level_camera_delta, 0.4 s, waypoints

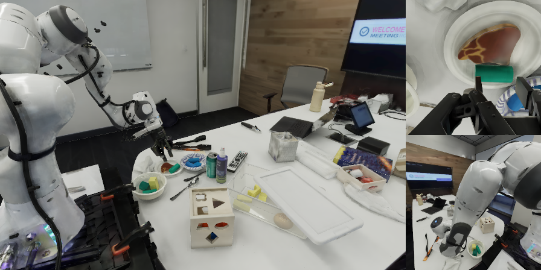R -177 581 908, 33 93 -18, 49 0 87, 45. Camera 655, 0 45 90, 100 0 0

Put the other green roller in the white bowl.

R510533492499499499529
